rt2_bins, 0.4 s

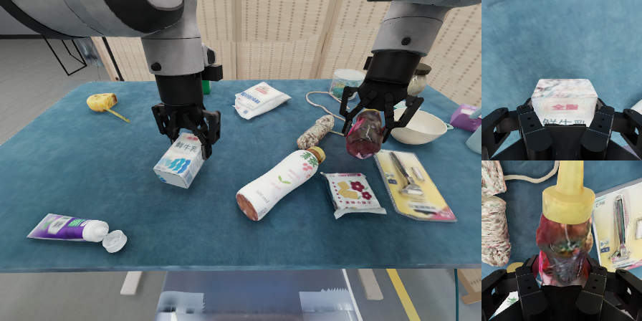R 426 -244 75, -37 14 -92, -48 -88 6, 56. L 385 130 62, -19 0 -98, -33 -94 6, 60. Camera 87 19 339, 70 2 -72, 2 -100 -1

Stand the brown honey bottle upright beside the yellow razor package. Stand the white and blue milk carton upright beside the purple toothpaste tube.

0 114 104 155 86 100 110 204 117 146 143 90 94 102 193
